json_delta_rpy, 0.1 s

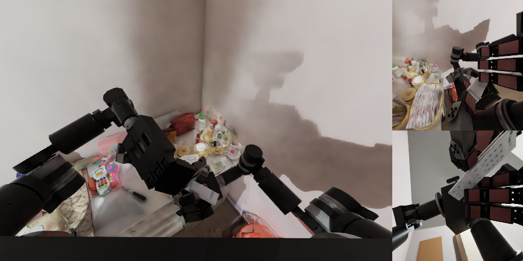R 312 -5 377, 10 63 77, -98 22 -5, 14, tips -25 91 161, -21 130 158, -38 118 106, -36 140 84. L 362 55 414, -47 -5 -88, 20 96 -17, 59, tips -25 -98 157, -22 -158 171, -29 -180 147, -28 -198 118. Base. Camera 111 -2 862, 68 -1 -73, 0 -100 1

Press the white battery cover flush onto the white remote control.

{"right": {"grip": 0.10}, "left": {"position": {"x": 0.0, "y": -0.1, "z": -0.7}, "grip": 0.48}}
